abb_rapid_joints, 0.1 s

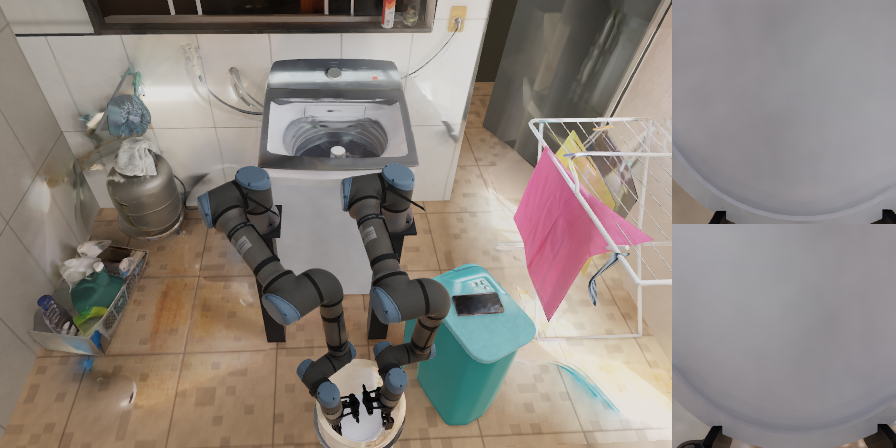R joints -258 -189 -83 2 84 91, -523 -198 276, -1 11 -99, 98 18 1, 88. L joints 127 -191 -67 -9 95 -64, -556 -26 276, 1 -10 -99, -98 -17 0, 87. Camera -1206 22 2107, 68 -3 -73, -3 -100 1
T_ROB_R: MoveAbsJ [-257.9,-189.3,-83.2,2.1,83.8,91.5], vmax, fine, tool0;
T_ROB_R: g_MoveTo 87.6;
T_ROB_L: MoveAbsJ [126.5,-191.4,-66.6,-9.1,95.4,-63.6], vmax, fine, tool0;
T_ROB_L: g_MoveTo 87.5;

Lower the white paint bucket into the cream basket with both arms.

T_ROB_R: MoveAbsJ [-257.9,-191.4,-80.8,1.8,83.4,91.6], vmax, fine, tool0;
T_ROB_L: MoveAbsJ [126.7,-193.5,-63.9,-9.7,95.8,-63.7], vmax, fine, tool0;
